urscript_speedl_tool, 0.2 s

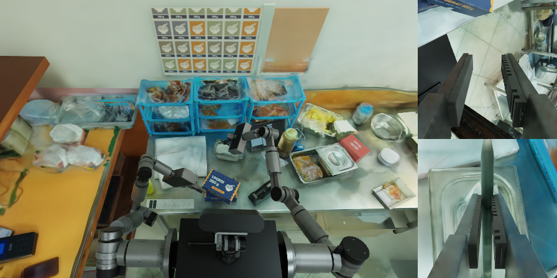R 76 1129 732, -51 79 34, 33 -18 93, 7. L -49 1065 422, 71 69 -17, 66 -72 -22, 21. Camera 1284, -1 83 56, 100 1 0

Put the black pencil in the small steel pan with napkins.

speedl(in_tool([-0.031, -0.019, 0.054, 0.00, 0.00, 0.00]), a=5) # right
rq_move(255) # right
speedl(in_tool([0.000, 0.000, 0.000, 0.00, 0.00, 0.00]), a=5) # left
rq_move(195) # left
